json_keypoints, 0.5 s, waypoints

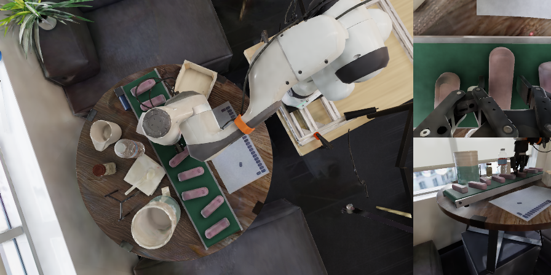R 582 -24 62, 0 -1 -100, -4 100 -1, 44. Camera 510 96 963, -3 -7 -100, -89 45 0
{"arm": {"points": [581.3, -23.4, 182.4, 582.9, -56.3, 62.6, 580.3, 8.1, 62.2]}}

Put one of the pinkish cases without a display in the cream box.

{"arm": {"points": [581.9, -23.6, 180.4, 582.0, -34.3, 60.5, 581.2, -13.9, 60.4]}}
